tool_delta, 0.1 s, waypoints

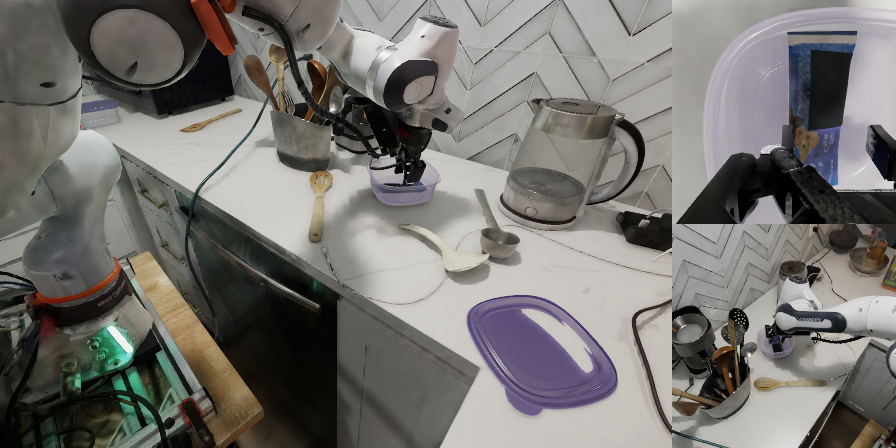R 162 373 722, -4 97 24, -17 -25 95, 52. Camera 413, 0 58 82, 100 0 0

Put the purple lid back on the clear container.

R501508460498501500499
